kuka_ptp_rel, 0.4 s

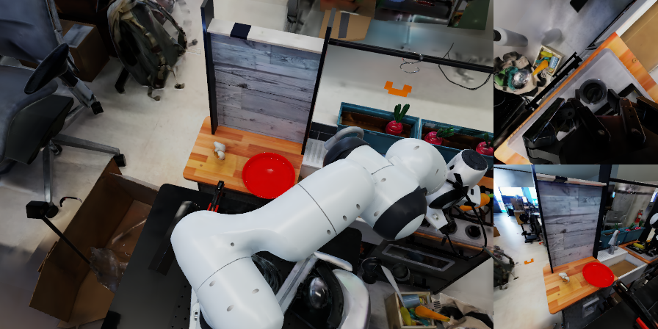R joints -40 75 -4 -68 6 142 -3, 511 -480 30, -1 1 -100, 68 73 0, 51. Camera -185 -96 1265, 50 15 -85, 29 -96 0

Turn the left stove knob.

PTP_REL {A1 -0.06, A2 0.09, A3 0.04, A4 0.11, A5 -0.11, A6 -0.01, A7 0.04}
GRIP(51.0)
